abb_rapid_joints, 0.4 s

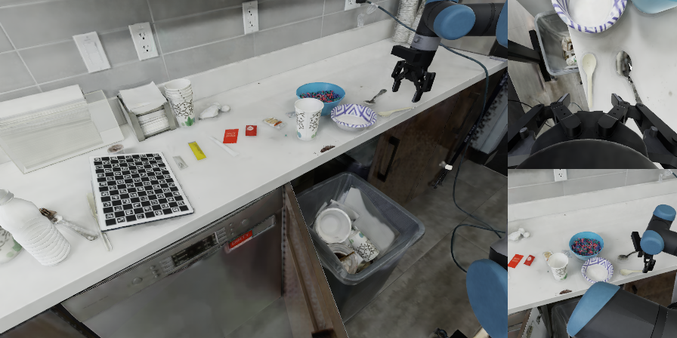R joints -223 -52 68 -103 -86 -121, 638 -380 61, 1 9 -100, 98 -20 0, 85. Camera 158 505 507, 66 -37 -65, -53 -85 -6
MoveAbsJ [-222.6,-52.2,68.1,-103.4,-85.9,-121.2], vmax, fine, tool0;
g_MoveTo 85.0;

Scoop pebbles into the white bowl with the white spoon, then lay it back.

MoveAbsJ [-223.0,-51.2,67.8,-103.7,-85.6,-122.9], vmax, fine, tool0;
